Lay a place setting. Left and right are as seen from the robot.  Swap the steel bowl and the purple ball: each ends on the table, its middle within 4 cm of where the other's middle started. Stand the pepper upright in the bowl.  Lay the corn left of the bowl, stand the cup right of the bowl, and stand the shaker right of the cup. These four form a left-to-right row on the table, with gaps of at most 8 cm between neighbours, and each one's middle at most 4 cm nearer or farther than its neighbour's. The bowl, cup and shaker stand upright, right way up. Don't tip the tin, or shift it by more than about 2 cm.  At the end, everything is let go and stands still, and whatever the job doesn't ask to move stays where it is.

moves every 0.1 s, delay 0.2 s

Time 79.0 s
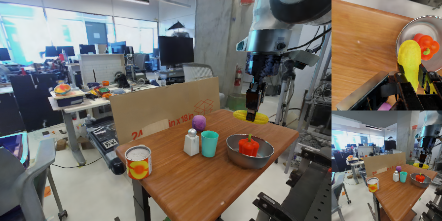C520 R555545356498600501439499421024e606401286

R471493464499509498490
R478494469499508497490
R476497469500508497490
R475499470500508497490
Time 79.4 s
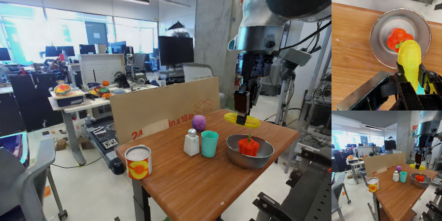C520 R545545348498600500435499424024e604400284

R471502468500508497490
R478502475500507497490
R477510477500507497490
R476516479501507497490
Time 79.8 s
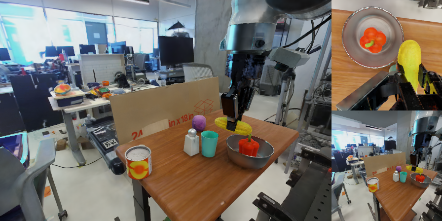C520 R536545340497600499430498428024e601401283

R471523478501508497490
R476520483501507498490
R479529487502507498490
R484534492502508498490
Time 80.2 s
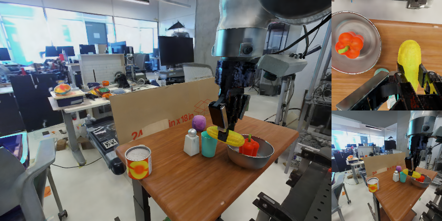C520 R529550333499600498426498432024e597403284

R488535495502508498490
R492535498502508498490
R495532502502508499490
R497527503503507499490
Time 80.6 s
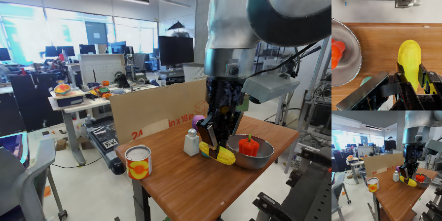C520 R525558329499600498422498437024e591407288

R499521504503506499490
R499517503503504498490
R499513502502503499490
R498511502502502499490
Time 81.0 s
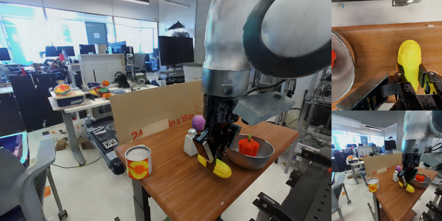C520 R525566330499600498419498441024e586411292

R499511502502502499490
R499509502503502499490
R499509501503502499490
R499508501503501499490
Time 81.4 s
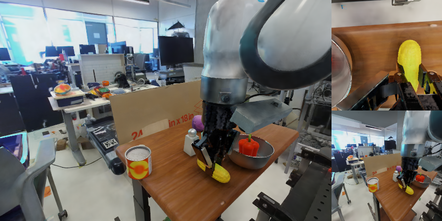C520 R525569330499600498419498442024e584413293

R499506500
R500504501
R500503501502502499490
R500503501502502498490
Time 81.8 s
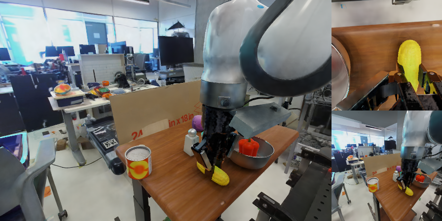C520 R525570330499600498419498442024e583414294

R500503501
R501503500
R501503500502501499525
R501503500501501499525
R501503500500501499525
R500502500500501500517
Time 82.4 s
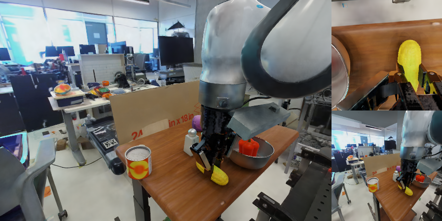C520 R525570330500600500418500442031e582414294

R499499501500500501508
R499497501
R499496500
R500496500
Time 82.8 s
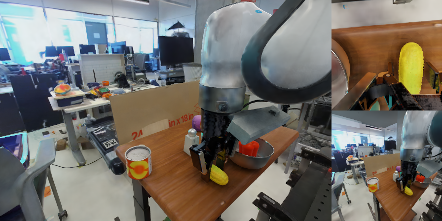C520 R525572330500600500418500443049e582415294

R500496500
R501497499
R501497499
R501497499
R501497499
R502497499
R502498498
R503499498
